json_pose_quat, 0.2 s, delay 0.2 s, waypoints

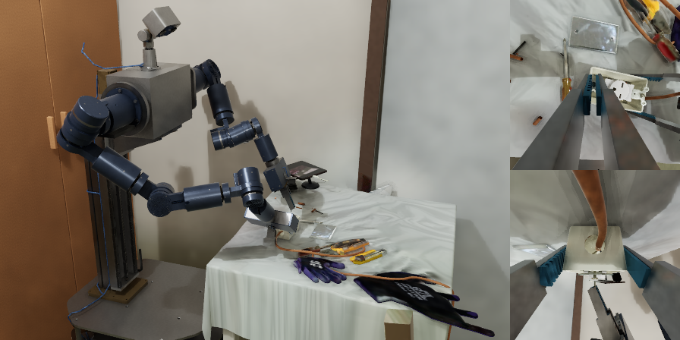R 499 -43 33, 7 76 -65, -100 9 0, 61. L 506 42 88, 44 -2 -90, 12 -99 8, 5. Camera 994 -1677 871, -32 88 -34, 94 34 0
{"right": {"position": [0.499, -0.043, 0.033], "rotation": [0.310, -0.612, 0.670, 0.284], "gripper": 0.061}, "left": {"position": [0.506, 0.042, 0.088], "rotation": [0.025, 0.972, 0.066, 0.223], "gripper": 0.005}}

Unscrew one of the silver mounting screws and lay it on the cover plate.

{"right": {"position": [0.498, -0.043, 0.032], "rotation": [0.306, -0.616, 0.669, 0.282], "gripper": 0.053}, "left": {"position": [0.506, 0.041, 0.089], "rotation": [0.028, 0.972, 0.066, 0.226], "gripper": 0.000}}
